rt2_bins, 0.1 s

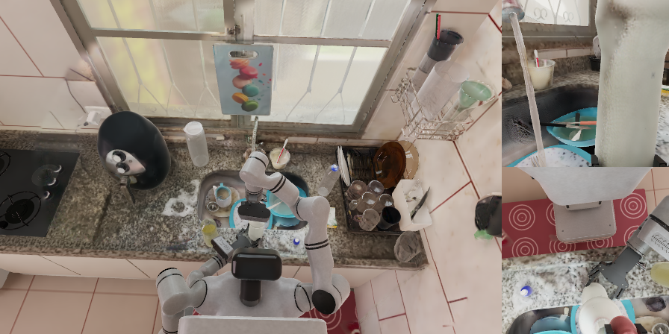R 288 2 280, 0 0 -100, 9 100 0, 29. L 288 -1 33, 68 -66 -30, -70 -72 0, 62. Camera -151 10 1281, 54 0 -84, 4 -100 2

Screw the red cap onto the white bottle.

0 130 125 127 128 128 128 197 128 128 128 128 128 128 76
